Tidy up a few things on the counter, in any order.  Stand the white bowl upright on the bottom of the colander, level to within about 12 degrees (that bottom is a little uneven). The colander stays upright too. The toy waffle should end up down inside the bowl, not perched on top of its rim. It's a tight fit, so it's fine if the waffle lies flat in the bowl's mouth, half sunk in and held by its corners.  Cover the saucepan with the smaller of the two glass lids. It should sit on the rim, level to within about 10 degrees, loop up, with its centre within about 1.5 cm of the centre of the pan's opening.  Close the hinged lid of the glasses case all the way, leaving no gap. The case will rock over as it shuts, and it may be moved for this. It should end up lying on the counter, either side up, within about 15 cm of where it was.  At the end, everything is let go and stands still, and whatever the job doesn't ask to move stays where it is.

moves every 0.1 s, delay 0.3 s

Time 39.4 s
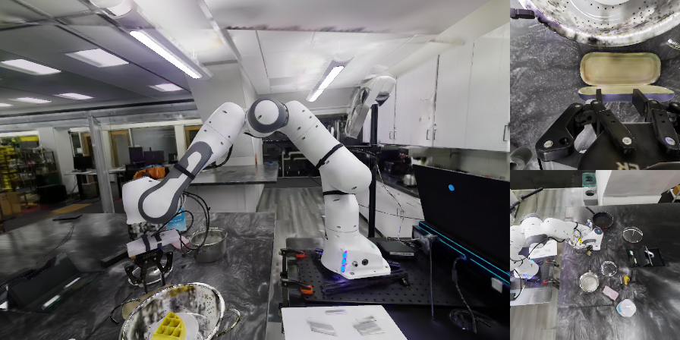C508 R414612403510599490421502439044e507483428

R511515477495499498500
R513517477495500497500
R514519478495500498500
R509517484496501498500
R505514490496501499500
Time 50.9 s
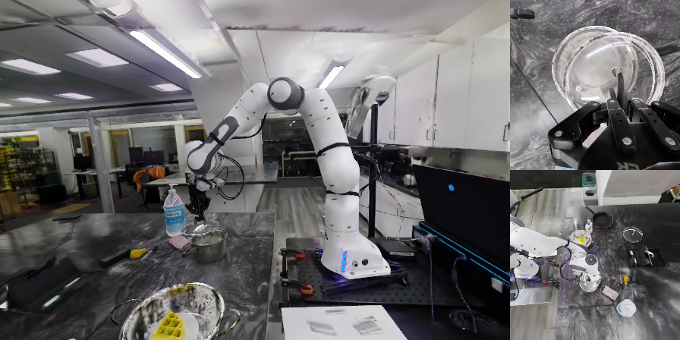C508 R434586481501600499446500416009e532463448

hold
R498502499
R498502500
R497501501
R498501501
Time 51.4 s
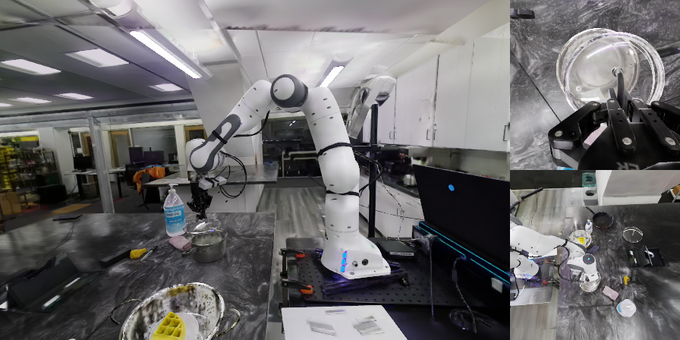C508 R435585481500600500446500416009e534462447

R497501501
R497501501
R497501501
R497501501
R504507506
R511513511
R515523513
R518530512
R514531507
R510530503
R505525500
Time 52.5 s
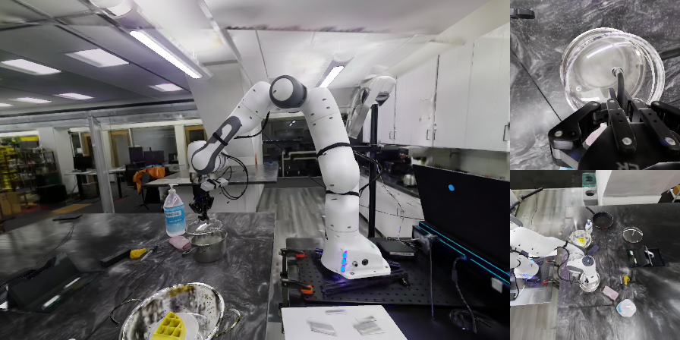C508 R437588484500600500446500416009e533462448

R503521500
R503514500
R503508500
R503503501
R503501501
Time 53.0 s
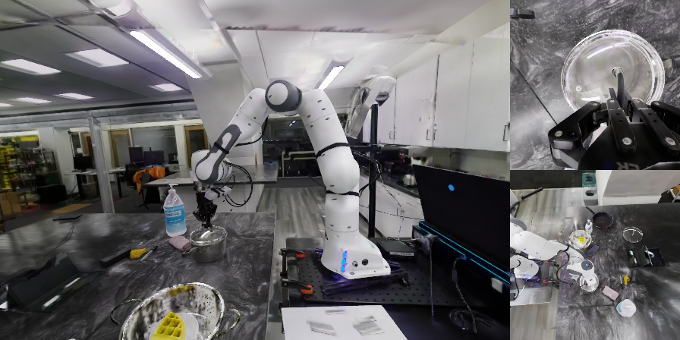C508 R439598485500600500446500416009e530465450

R503501501500500500531
R503501501500500500531
R503501500500500500530
R503501499500500499521
R503501497500500499513
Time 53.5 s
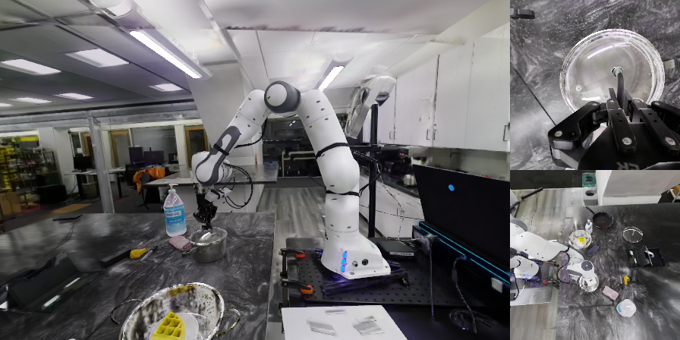C508 R439599485500600500446500416019e529465451

R503501497
R503501498
R503500499
R502499500
hold
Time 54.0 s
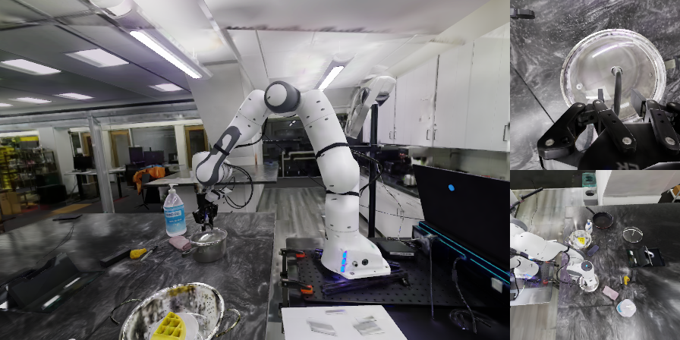C508 R439599485500600499446500416040e530465451

hold
hold
hold
hold
hold
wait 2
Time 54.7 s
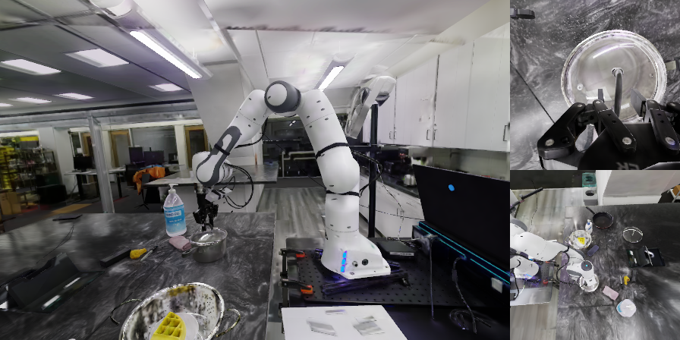C508 R440599485500600500446500416040e530465451

hold
hold
R501485500
R500469500
R500450500500500500527
R498436500500500501527
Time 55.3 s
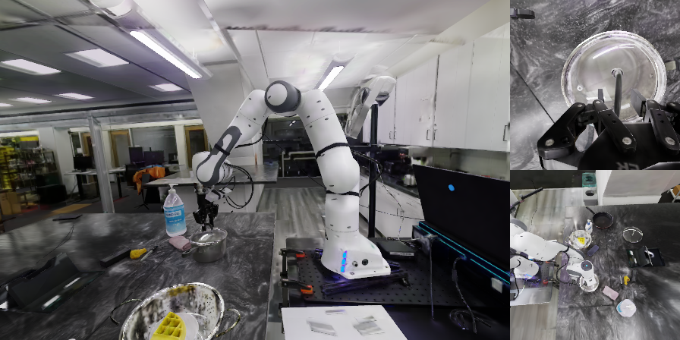C508 R440599485501600500446500416040e531464450

R497440500500500501540
R497451500499500501534
R497472499499500501525
R495489499498500500517
R494499499498500500508
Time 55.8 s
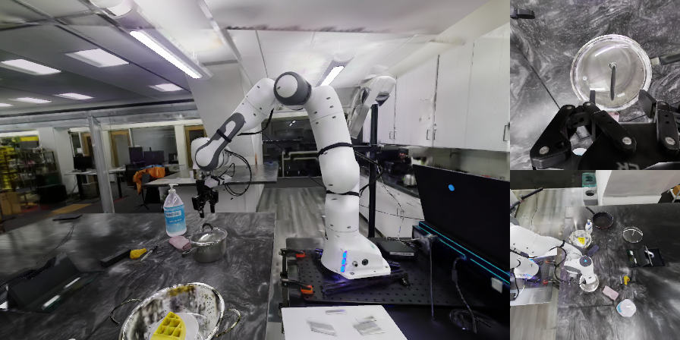C508 R441579485501600501446502416069e538459447

R493503499
R492503500
R492503500
R492503500
R493503500
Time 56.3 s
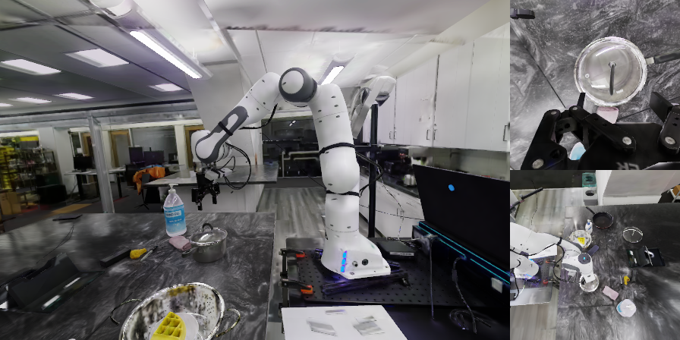C508 R442576485501600501446502416085e541457445

R494502500
R496502501
R498500501
hold
hold
hold
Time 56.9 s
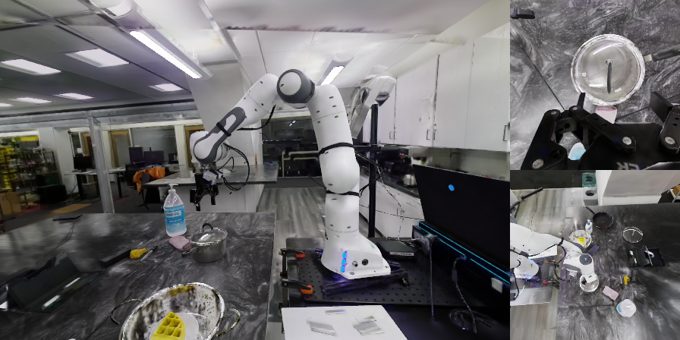C508 R440577485501600500445500417085e540458446

hold
hold
hold
hold
hold
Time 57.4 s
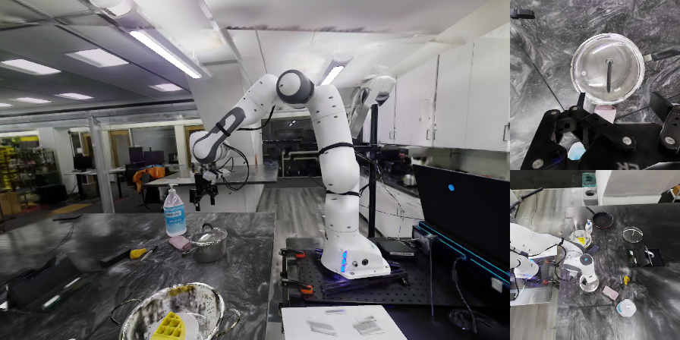C508 R440577485501600500446500416085e539458446

hold
hold
hold
hold
hold
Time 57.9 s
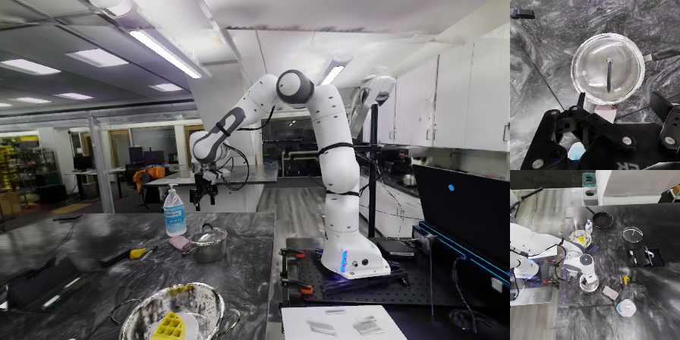C508 R440577485501600500446500416085e539458446

hold
hold
hold
hold
hold
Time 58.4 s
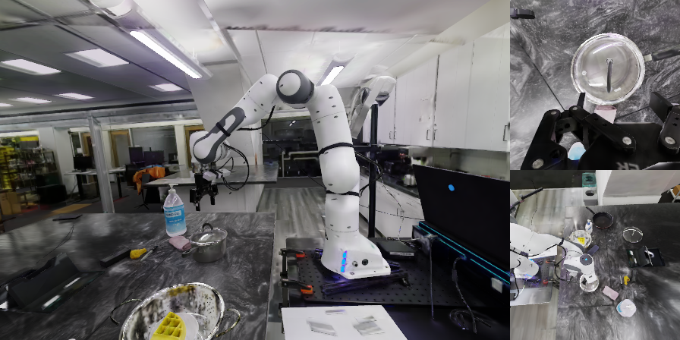C508 R440577485501600500446500416085e539458446

hold
hold
hold
hold
hold
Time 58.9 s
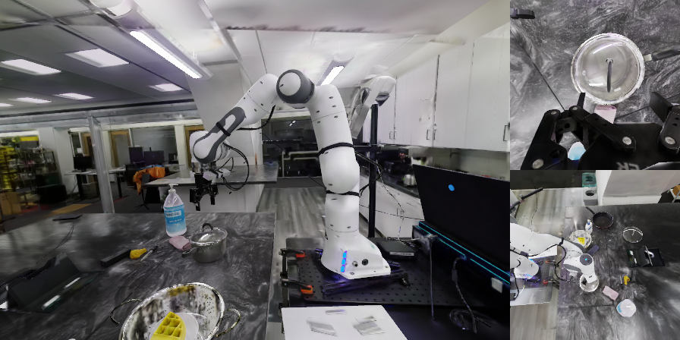C508 R440576485501600500446500416085e539458446

done
